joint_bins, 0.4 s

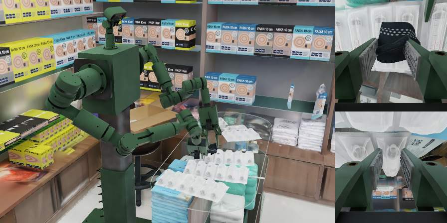R joints 146 -103 32 49 76 -64 -55, 487 82 28, -10 70 -71, -99 -14 0, 26. L joints -123 -105 139 -87 -8 110 30, 548 144 71, 21 -5 -98, -97 -12 -20, 37. Torso joints 321. Base. Camera 841 -1479 858, -30 89 -34, 95 32 0

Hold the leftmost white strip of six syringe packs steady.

128 128 128 128 128 128 128 62 122 130 123 139 127 116 134 92 128 128 128 128
